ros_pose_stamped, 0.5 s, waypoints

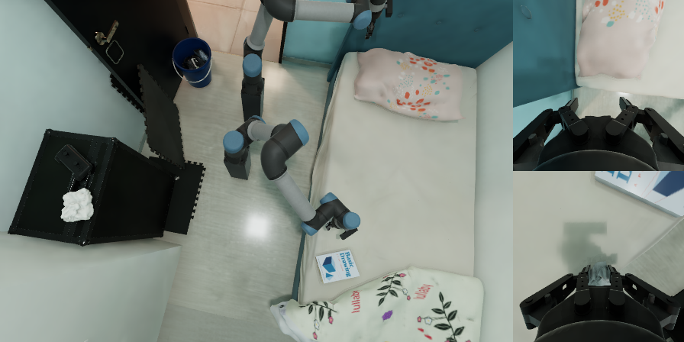R 636 -557 517, 0 -1 -100, -72 -69 0, 34. L 610 511 782, 17 4 -98, 9 -100 -3, 85. Camera 221 -673 1881, -5 23 -97, 98 21 0
right_pose: {position: {x: 0.6360, y: -0.5570, z: 0.5167}, orientation: {x: 0.920, y: -0.392, z: 0.002, w: 0.003}}
right_gripper: {position: 0.0340}
left_pose: {position: {x: 0.6098, y: 0.5108, z: 0.7823}, orientation: {x: -0.995, y: -0.044, z: -0.086, w: 0.018}}
left_gripper: {position: 0.0848}

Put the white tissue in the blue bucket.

right_pose: {position: {x: 0.6471, y: -0.3743, z: 0.5643}, orientation: {x: 0.960, y: -0.280, z: -0.007, w: 0.023}}
right_gripper: {position: 0.0003}
left_pose: {position: {x: 0.6100, y: 0.5109, z: 0.7823}, orientation: {x: -0.995, y: -0.044, z: -0.086, w: 0.018}}
left_gripper: {position: 0.0849}
